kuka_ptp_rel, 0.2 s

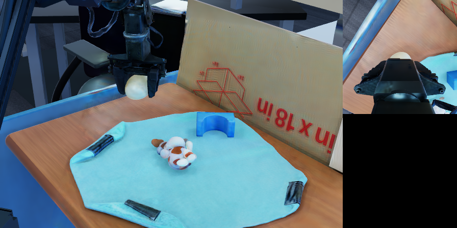R joints 39 43 -28 0 73 -2, 350 279 48, 3 1 -100, 65 -76 1, 41. Camera -37 -358 398, 51 72 -48, 81 -58 0

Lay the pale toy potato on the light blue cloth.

PTP_REL {A1 -0.49, A2 -7.96, A3 11.61, A4 0.01, A5 -3.79, A6 -0.57}
GRIP(0.0)
